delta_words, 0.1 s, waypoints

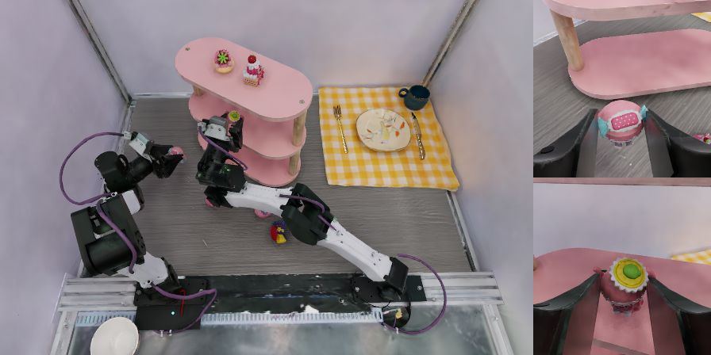R -102 685 579, 29 -27 92, 95 4 -30, 40. L -287 793 546, 66 5 75, 75 1 -66, 41. Camera 955, -1 87 50, 100 1 0

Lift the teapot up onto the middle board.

R down 3 away 1 tipnear 1 close 40 L away 1 tipaway 0 close 41
